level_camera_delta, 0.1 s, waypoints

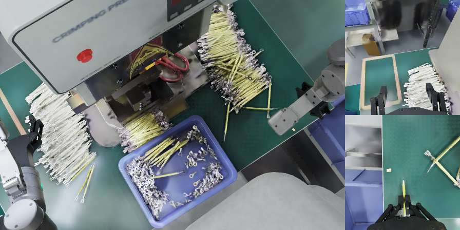R 309 1055 264, -3 100 -1, -63 -1 78, 3. L -319 923 187, -35 55 76, 90 -2 43, 72. Camera 1070, 0 97 23, 100 0 0

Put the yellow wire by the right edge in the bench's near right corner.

R502503496499501500497
